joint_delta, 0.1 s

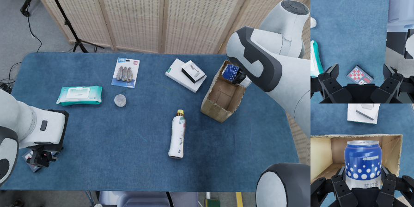R joints -8 24 -4 -100 2 123 -120, 643 -373 203, -1 1 -100, 89 -46 -1, 62. L joints 1 -40 -1 -153 0 113 45, 329 251 309, -1 1 -100, -100 0 1, 85. Camera 242 -31 860, 37 -1 -93, 3 -100 2

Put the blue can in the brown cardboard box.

R500516500492501529501460
